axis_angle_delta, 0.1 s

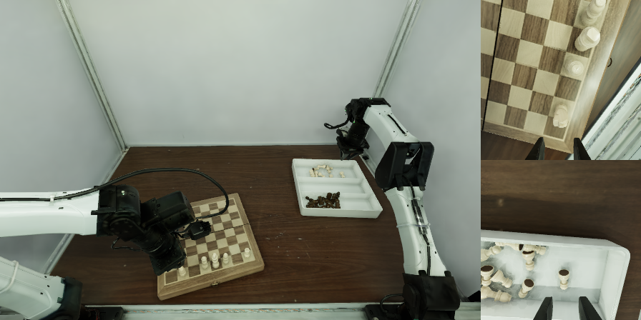R 533 -413 90, 18 -1 -98, 4 -100 2, 25. L 109 164 105, 14 -19 -97, -86 -51 -3, 24. Camera -177 6 656, 78 0 -63, -1 -100 -1

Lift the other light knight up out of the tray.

right position: -1.7 4.3 -1.4; rotation: -0.83 0.37 0.42 7.2; gripper: 2.3
left position: 0.0 0.0 0.0
